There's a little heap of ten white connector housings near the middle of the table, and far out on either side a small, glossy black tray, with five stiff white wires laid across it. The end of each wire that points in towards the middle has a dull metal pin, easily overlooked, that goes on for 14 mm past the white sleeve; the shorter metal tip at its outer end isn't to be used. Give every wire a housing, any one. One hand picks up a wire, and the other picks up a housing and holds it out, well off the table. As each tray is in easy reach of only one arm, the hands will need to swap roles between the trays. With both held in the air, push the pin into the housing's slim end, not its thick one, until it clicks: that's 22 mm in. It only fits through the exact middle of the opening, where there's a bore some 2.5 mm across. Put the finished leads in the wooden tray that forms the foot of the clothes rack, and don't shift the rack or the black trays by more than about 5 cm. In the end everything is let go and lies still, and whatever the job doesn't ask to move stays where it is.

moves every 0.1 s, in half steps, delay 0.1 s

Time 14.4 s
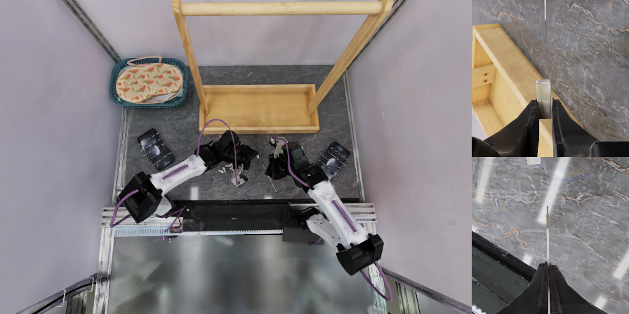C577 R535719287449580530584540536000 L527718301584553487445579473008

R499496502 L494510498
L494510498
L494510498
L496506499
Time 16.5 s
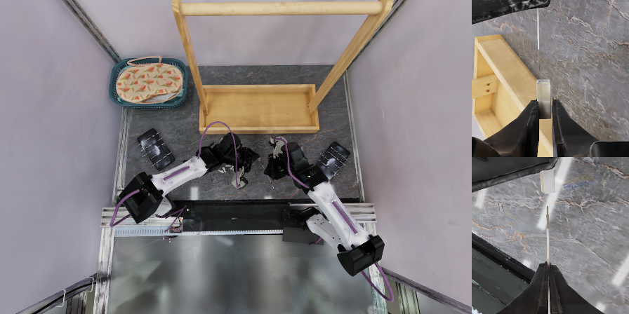C577 R534718287448579531584540537000 L528718298584553484445580474008

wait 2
R502502501 L503496502501500498493
R503502502 L504492505502500497493
R503502502 L502494504
R503502502 L501498503
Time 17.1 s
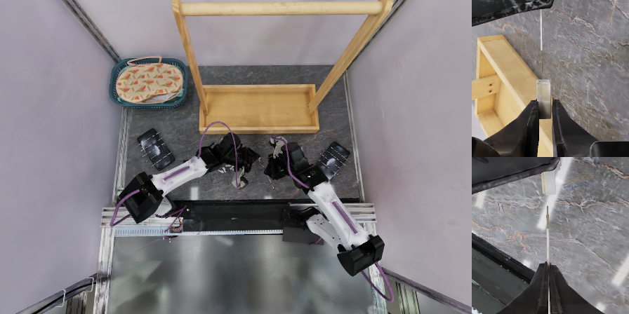C577 R534718287448579531584540537000 L528718298584552484446580475008

R503502502
hold
hold
hold
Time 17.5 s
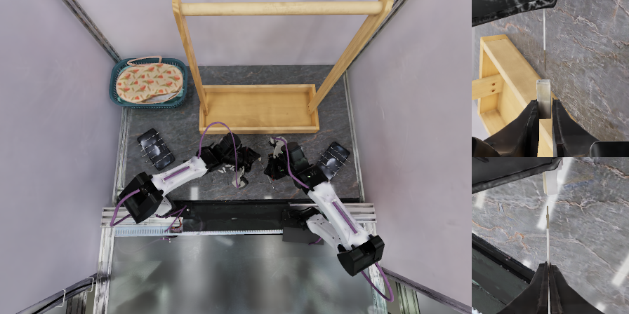C577 R534718287448579531584540537000 L528718298584551485446581476008

R503502502500502500500
R505502503
R503502502
hold
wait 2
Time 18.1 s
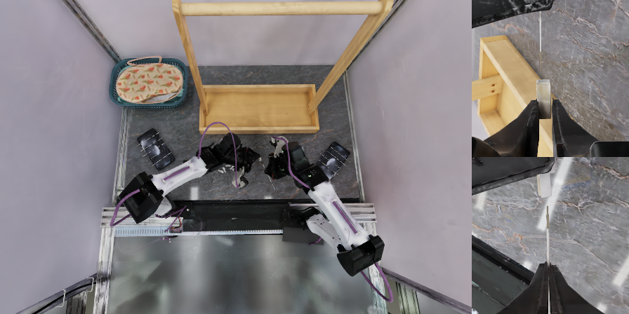C577 R534718288448579532584540537000 L528718298584551484446581476008

R498502499
R497502498
R497502498
R497502498
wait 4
R499504497
R499504497
R502504497
R502502497
hold
hold
hold
R499500497
R499500497498498499500
L504500491500502500493
L509500482500504500493
L508500484
L507498485
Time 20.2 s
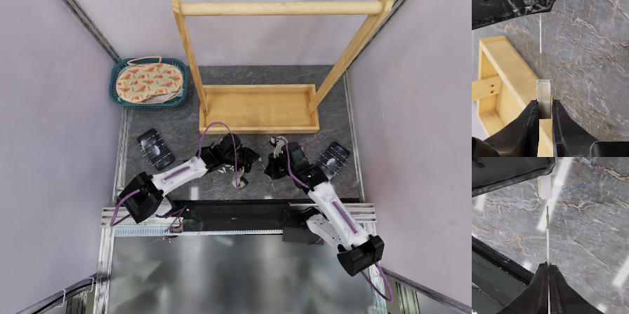C577 R534719288448579532584540537000 L528718298584551484446581475008

L505498492
L503498495
L503498495
L503498495
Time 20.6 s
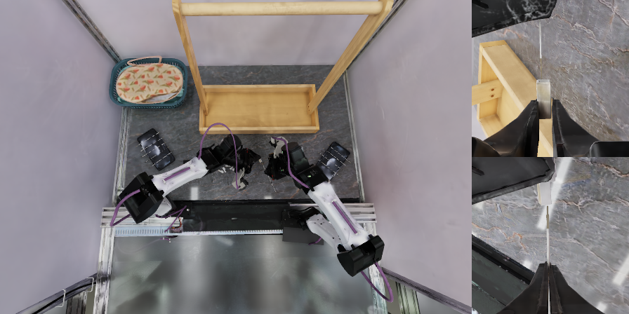C577 R534719287449580532584540536000 L529718297584551483446581476008

L502498497
R498498503 L502498497
R498496503 L502496501
R498496503
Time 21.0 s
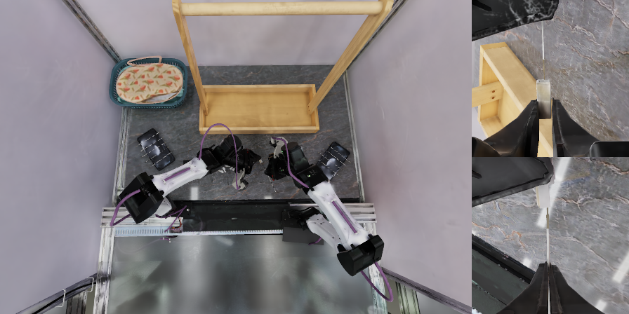C577 R534719287449580531584540536000 L529718296584551483446581476008

R498494503
R496494502
R496494502
R496496502
R498496503
R498496503
R499498502 L497500508
R500502500500500500500 L494500513500496500493
R499504497 L492502509499496502493
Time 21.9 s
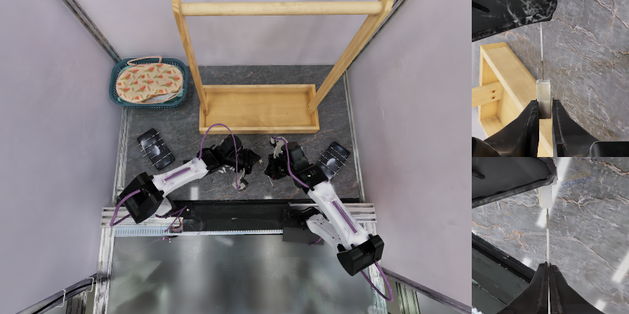C577 R534719287449580531584540537000 L529718296584551483446581477008

R499504494498498499500 L491506506498498503493
R499504494 L493504507
R498504496 L493504507
R499504497 L493502507
R499504497 L495502508
R501504498 L495502508
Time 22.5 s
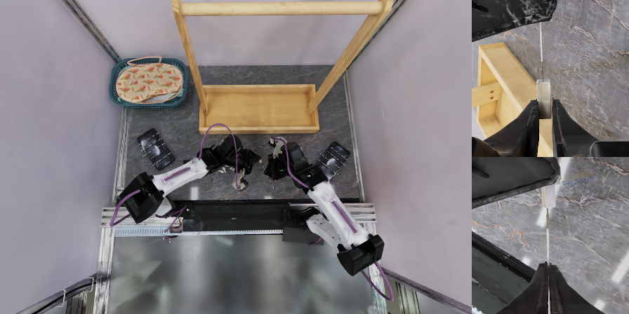C577 R534719287448580530584540537000 L529718296584552483445580476008

R501504498 L495500508
R501504498 L495500508
R501504498 L496500507
L498498506
L498498506
L499496504
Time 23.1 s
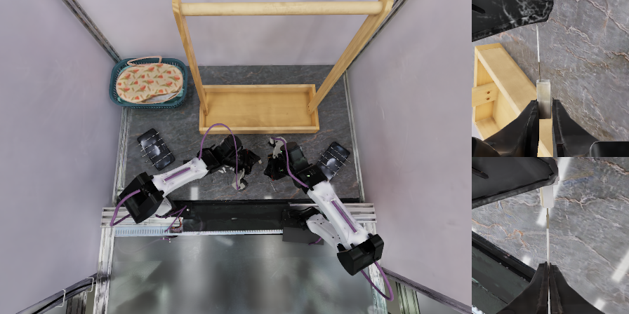C577 R534719287448580530584540537000 L529719296583553482445580475008

L501496506
L502496504
L502496504
hold
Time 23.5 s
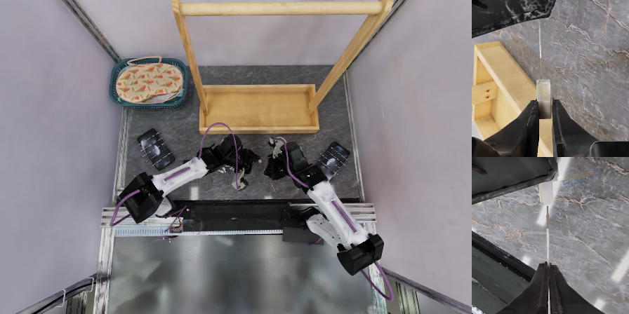C577 R534719287448580530584540537000 L528719296583553483444579475008

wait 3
L504500493
L506500487500504500493
L506500487
L504500491
L503500492
L503500492
L503500492
L503500492
L503500492
L503500492
L503500492
L502500494
L501500496
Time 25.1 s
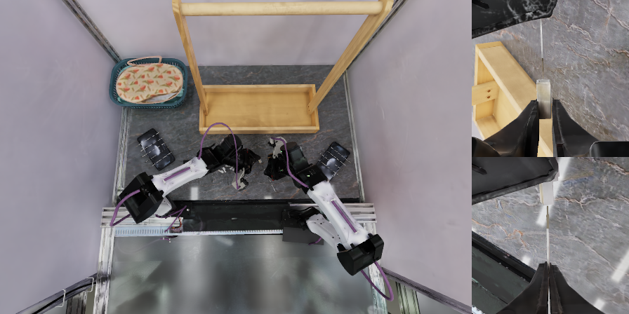C577 R534719287448580530584540537000 L529718296583553482445580475008

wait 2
L501500496
L503500492
L502500494
hold
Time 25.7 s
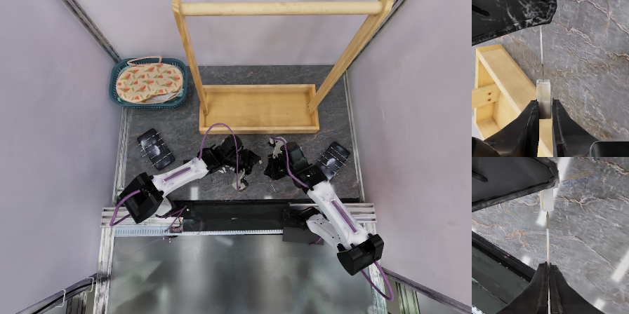C577 R534719287448580530584540537000 L529718295583553482444580476008

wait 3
R497500505
R495500511
R492500519
R488498526
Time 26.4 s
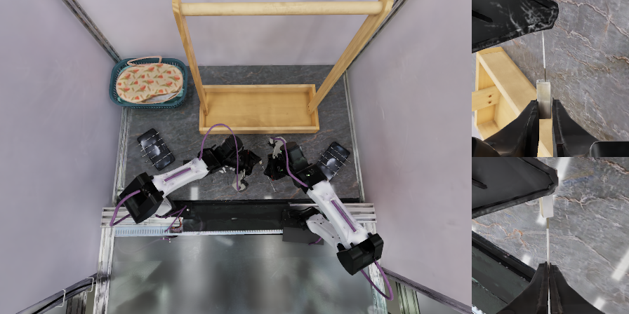C577 R534719287448581529584540537000 L529718295583553481444580476008

R483486544509502504500 L504496491498504496493
R481476559518504505500 L509494475494510494493
R475458582532506509500 L513490447488522492493
R472440601543508514500 L515490422482530491493
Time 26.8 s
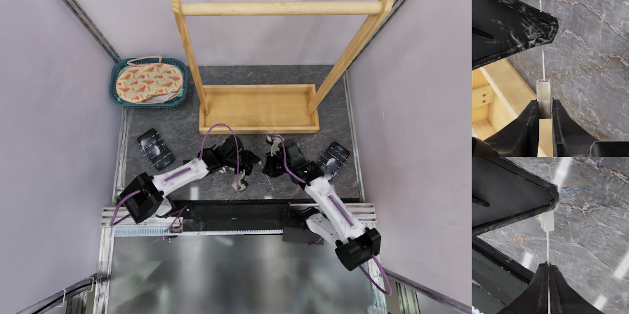C577 R532720289448580528583541537000 L529719294582554481443578475008

R469422618554510516500 L516488398476540489493
R463402641567512522500 L516486372467548488493
R463402638565512521500 L515486374467548488493
R464402632565512521500 L516486377469546489493
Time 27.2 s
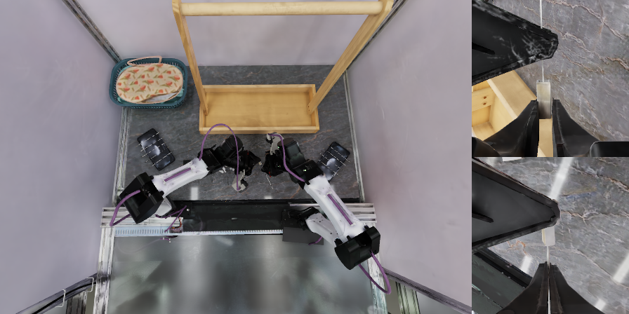C577 R531720290447580529583541538000 L529719294582553481443578475008

R464402632565512521500 L515486378469546489493
R464402632565512521500 L515486378469546489493
R474430595546508513500 L512490415479532491493
R485458560528506509500 L510492452488520492493
R492472535518504505500 L506494476494512494493
R499488509506502502500 L504494498501504496493
R501490503503502499500 L503494502502502497493
R505494496501502498500 L503494507502500497493
R507494497 L503494507
R506494499 L503494507
R506494499 L504494505
R504494498 L502496504
R504494498 L502496504
R504494498 L503496502
R504494498 L503496502
R503496499
hold
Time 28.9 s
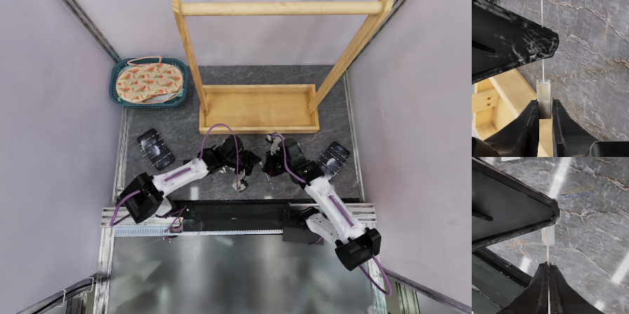C577 R532719290448580530583540538000 L529718294583552480444579476008

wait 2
R500500500498500499517
R501500498498500499517
R500498500499500502515
R494494506
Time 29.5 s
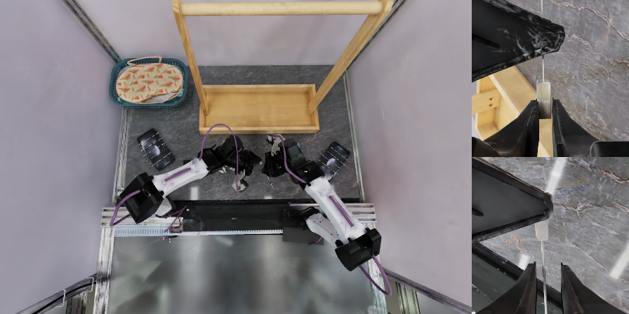C577 R533720289450582529585539536015 L530718294583552480445580476008

R492492509504500505500
R492492509504500505500
R492492509504500505500
R497484508504498505500
R502476504
R524460496
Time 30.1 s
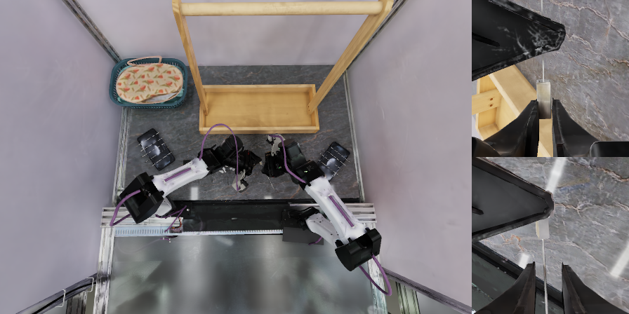C577 R533720289450582529585539536016 L530718294583552480445580477008

R546448487
R584448481503494495500 L492504512495492504493
R606454476504490491500 L486506525489484510493
R628490479504482483500 L470510557475464520493
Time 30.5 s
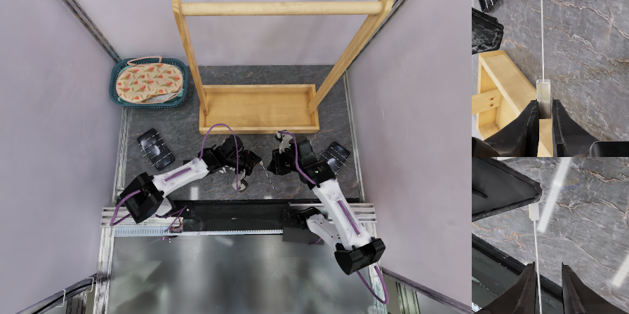C577 R540711291449579534585539536016 L530718295583552480445580476008

R639520481505476477500 L456516586461446527493
R644552488507466471505 L437524619443422537493
R643568497508458469505 L423534633429408542493
R641582503508452469507 L412542639421398544493
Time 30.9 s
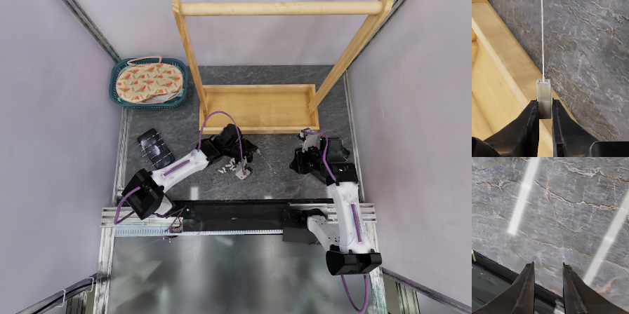C577 R563711293457582539588527539019 L526717310582557493447570452008

R640592505507448471500 L406546634418392542493
R637594506509442475505 L400550628416388541493
R634588511511438479500 L399550625416386538493
R617588514514438483500 L400552617421388534493
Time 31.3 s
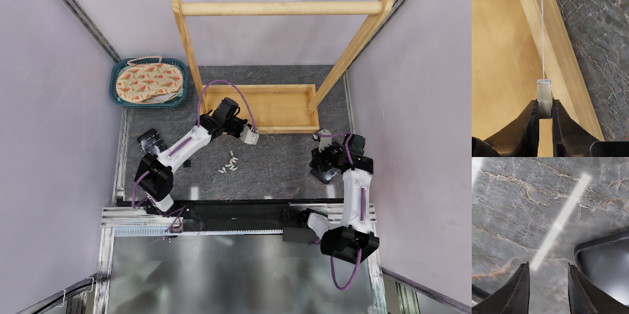C577 R587722296464587535584513553025 L515720336571570510474539412008

R602582519516440486500 L403556606424392532493
R572566521518448490500 L415576571435408527493
R551554521519458493500 L432590546446426524493
R523538515514470497500 L451604506459450519493
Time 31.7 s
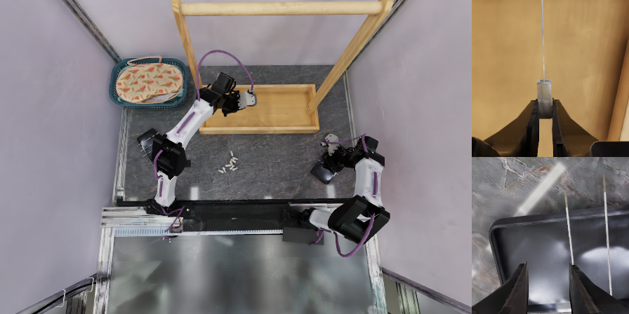C577 R604736298464588530571505570026 L504727358555581519517511402008

R503528509509480501500 L469602492474470514493
R493520500504488505500 L483582486486482507493
R487516494500492507500 L489570491492490505493
R483514489499494509500 L493554496498492503493
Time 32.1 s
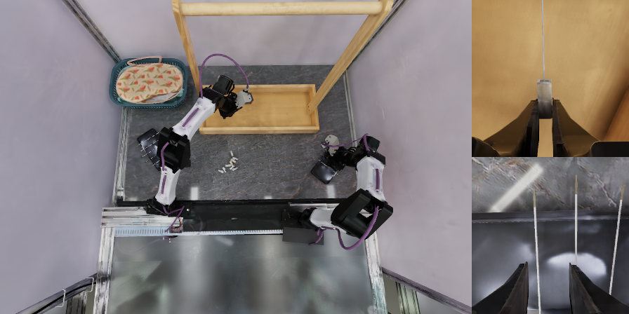C577 R608738301465588532564498576026 L500740358547587515531499405008

R481514485496496509500 L494544498499494502493
R479514484495496511500 L493532496498494503493
R480514482495498511500 L493524496498494503493
R480514482493498510500 L493520496498496503493
